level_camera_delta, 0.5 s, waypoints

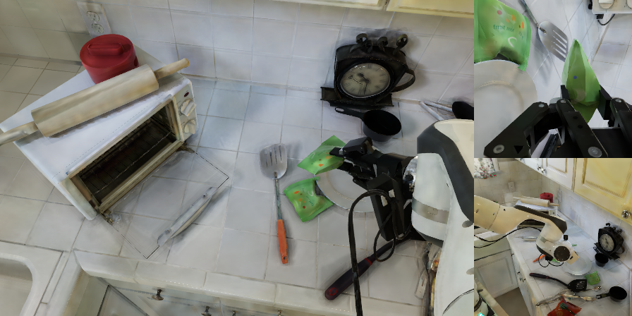R 219 643 421, -58 55 60, -40 -84 37, 33. Camera 786, 0 84 55, 100 1 0

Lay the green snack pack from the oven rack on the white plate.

R598556511493497498501
